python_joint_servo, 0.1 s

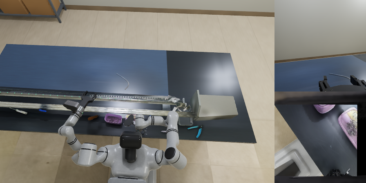R joints 69 104 -135 -100 -114 -96 217, 217 -39 13, 0 0 -100, 82 -58 0, 5. L joints -3 -111 38 120 109 78 -154, 427 337 269, 93 -23 -27, -24 -97 2, 66. Camera -95 -34 1325, 47 2 -88, 5 -100 0
right.servo_j([1.207, 1.815, -2.349, -1.738, -1.993, -1.667, 3.784])
right.gripper.move(0.005)
left.servo_j([-0.049, -1.936, 0.666, 2.099, 1.909, 1.367, -2.691])
left.gripper.move(0.066)

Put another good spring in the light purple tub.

right.servo_j([1.258, 1.783, -2.279, -1.776, -1.924, -1.732, 3.815])
right.gripper.move(0.001)
